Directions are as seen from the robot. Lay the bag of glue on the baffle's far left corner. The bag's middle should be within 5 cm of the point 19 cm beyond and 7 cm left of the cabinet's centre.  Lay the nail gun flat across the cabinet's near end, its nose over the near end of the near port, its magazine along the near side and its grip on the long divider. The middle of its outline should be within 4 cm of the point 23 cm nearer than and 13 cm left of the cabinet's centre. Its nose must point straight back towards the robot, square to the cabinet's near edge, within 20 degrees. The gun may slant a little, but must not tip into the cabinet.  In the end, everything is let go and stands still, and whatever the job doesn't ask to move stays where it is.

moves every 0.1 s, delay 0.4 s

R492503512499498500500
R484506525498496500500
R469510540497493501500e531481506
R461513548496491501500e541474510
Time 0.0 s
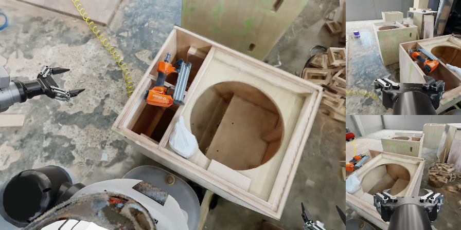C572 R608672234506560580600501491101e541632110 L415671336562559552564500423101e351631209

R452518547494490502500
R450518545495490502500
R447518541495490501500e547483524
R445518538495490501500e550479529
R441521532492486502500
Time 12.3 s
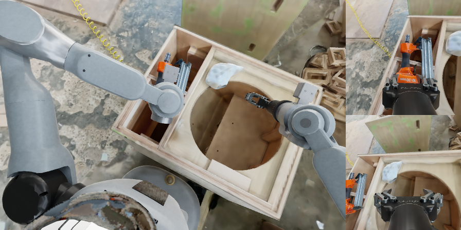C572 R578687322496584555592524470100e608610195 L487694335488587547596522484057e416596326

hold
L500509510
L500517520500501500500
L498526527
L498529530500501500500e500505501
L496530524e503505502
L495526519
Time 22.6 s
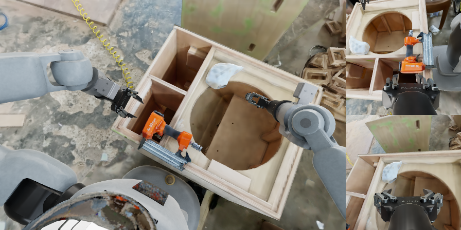C572 R578687322496584555592524470100e608610195 L469686310543590495457516411056e363578281

done
